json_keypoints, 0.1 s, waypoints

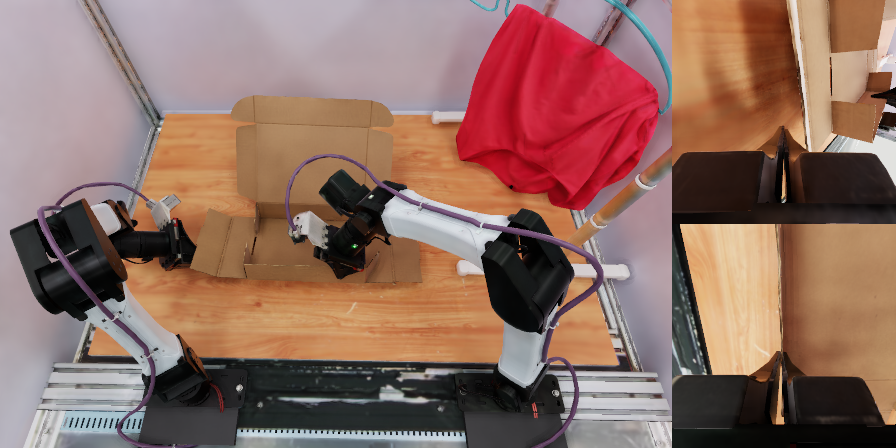R 221 26 76, -16 50 -85, 98 0 -18, 2. L 267 328 36, 32 -71 -63, -2 -67 74, 0. Camera -117 12 855, 51 2 -86, 2 -100 -2
{"right": {"points": [240.0, -33.2, 178.1, 210.7, 26.4, 77.5, 232.0, 26.4, 73.7]}, "left": {"points": [228.7, 413.3, 110.8, 267.1, 321.5, 43.0, 267.4, 334.9, 28.1]}}

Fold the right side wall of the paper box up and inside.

{"right": {"points": [241.2, -32.9, 177.3, 212.4, 25.2, 75.8, 232.1, 25.0, 72.1]}, "left": {"points": [232.1, 389.2, 90.6, 270.9, 297.6, 22.7, 271.0, 310.9, 7.8]}}
